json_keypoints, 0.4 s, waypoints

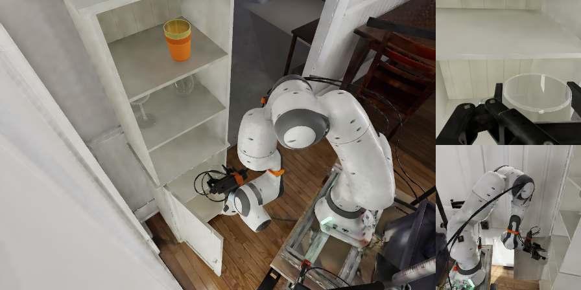R 482 135 358, 90 -32 -28, -32 -95 4, 72. Camera 99 598 1385, 37 -46 -81, -78 -63 0
{"arm": {"points": [373.4, 173.4, 392.1, 496.7, 178.3, 356.2, 466.9, 91.5, 359.7]}}

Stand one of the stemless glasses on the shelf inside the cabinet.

{"arm": {"points": [382.9, 181.8, 204.2, 502.6, 196.4, 181.4, 497.6, 144.7, 181.2]}}
